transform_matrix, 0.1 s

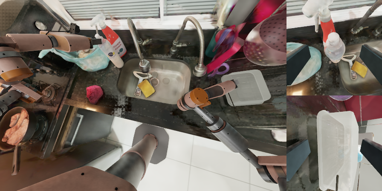R 540 -411 209, 54 -70 -47, 14 -48 87, 77. L 593 235 423, 70 -12 -71, -18 -98 0, 78. Camera 303 -149 752, 21 25 -95, 22 -96 -20
right matrix: 0.833 0.141 0.535 0.540 0.531 -0.476 -0.701 -0.411 0.156 0.868 -0.472 0.209; gripper: 0.077
left matrix: 0.697 -0.175 0.696 0.593 -0.123 -0.985 -0.125 0.235 0.707 0.001 -0.707 0.423; gripper: 0.078

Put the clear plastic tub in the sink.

right matrix: 0.833 0.139 0.536 0.545 0.530 -0.478 -0.700 -0.422 0.159 0.867 -0.472 0.207; gripper: 0.078
left matrix: 0.691 -0.174 0.701 0.594 -0.122 -0.985 -0.124 0.236 0.712 0.000 -0.702 0.425
